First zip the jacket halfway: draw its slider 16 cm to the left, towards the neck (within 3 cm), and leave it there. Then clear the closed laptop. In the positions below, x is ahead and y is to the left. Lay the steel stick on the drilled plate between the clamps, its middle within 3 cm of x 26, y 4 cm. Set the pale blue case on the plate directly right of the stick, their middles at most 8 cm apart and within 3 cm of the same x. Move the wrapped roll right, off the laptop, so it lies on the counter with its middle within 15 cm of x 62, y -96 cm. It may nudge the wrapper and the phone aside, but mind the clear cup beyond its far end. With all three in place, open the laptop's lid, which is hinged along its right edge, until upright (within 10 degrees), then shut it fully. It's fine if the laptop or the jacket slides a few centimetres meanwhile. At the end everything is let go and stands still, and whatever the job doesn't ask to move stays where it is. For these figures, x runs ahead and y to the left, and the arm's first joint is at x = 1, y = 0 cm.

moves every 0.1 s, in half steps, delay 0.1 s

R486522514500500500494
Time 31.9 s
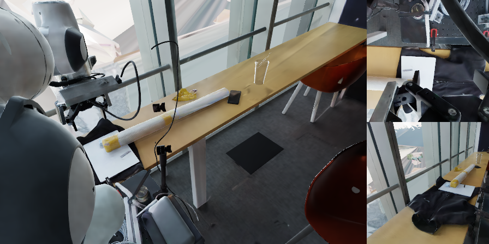C541 R418613378492600497424492436088e453530264

R470544526500502498494
R455566540
R459556532
R454560535500504498495
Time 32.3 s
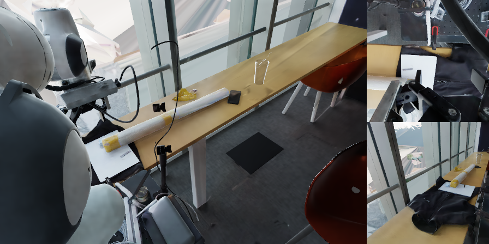C541 R415618381492600497424492435082e451528268

R451560539500504498495
R445568544502506498495
R454554533
R454556535500506500494
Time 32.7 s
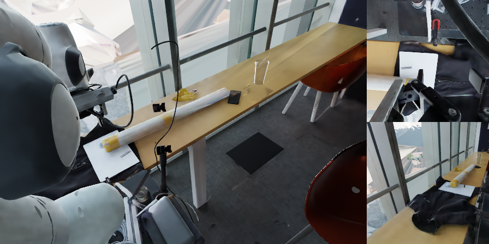C541 R410627386494600498424494436077e447525277

R451558539500506500494
R446564546500506500495
R456550538
R455554542500504498494
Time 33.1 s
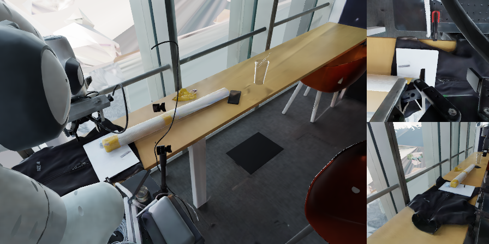C541 R404636390494600498423494436071e442523287

R450556547500506498494
R445564554500506498495
R455550544
R452554547500506498495
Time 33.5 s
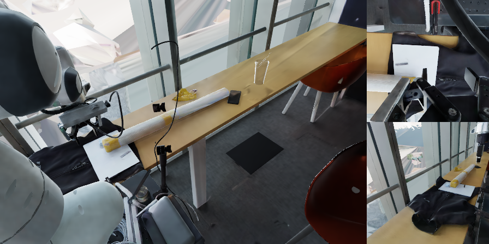C541 R398645395495600498422495437065e436522296

R450558549500506498495
R445564554502506498500
R455552544
R454556546500504498494
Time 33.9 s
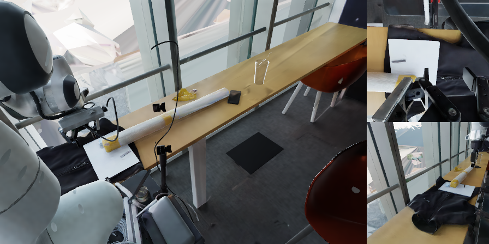C541 R393653400496600498422496438059e429523307

R450560549500506498494
R445566554502506498495
R454552546
R452558547500504498494
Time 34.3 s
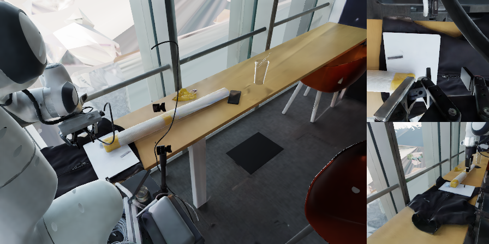C541 R387662405497600499421497439053e421526316

R450560549500506498494
R443568554502506498500
R454554546
R452560547502506498495
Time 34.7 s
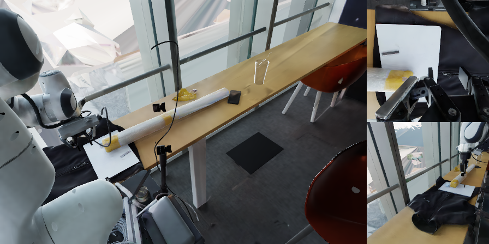C541 R381670410498600499421497439047e414530324

R450562549502506498495
R445564552502506498500
R453556545
R457552542502504498494
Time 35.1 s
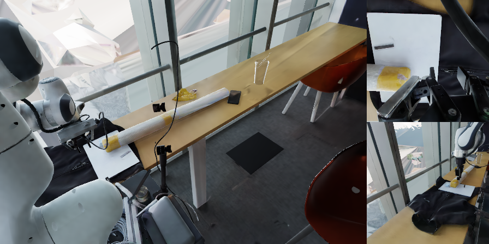C541 R376678415499600499420499440042e407536332

R462546539502506500494
R464538535502506500495
R467532531
R471528528
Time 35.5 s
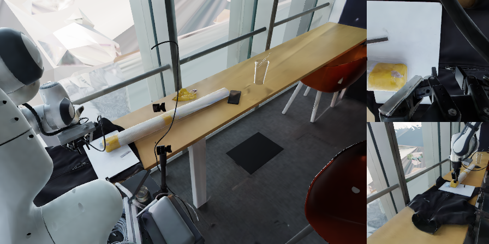C541 R372685419500600499420499440036e403541337

R474522524
R477520521
R479518519
R479516517
